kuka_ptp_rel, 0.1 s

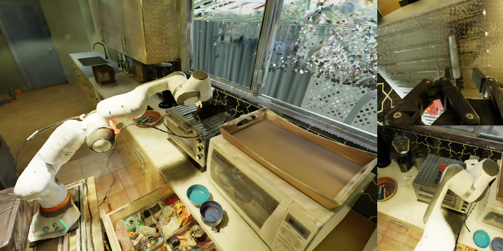R joints -14 44 13 -41 12 103 -88, 819 -31 290, 32 31 -89, -94 21 -27, 40. Camera 301 -810 822, 40 76 -52, 89 -46 0

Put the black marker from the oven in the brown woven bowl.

PTP_REL {A1 -0.04, A2 -0.06, A3 0.05, A4 -0.60, A5 0.10, A6 0.59, A7 -0.12}
GRIP(39.7)
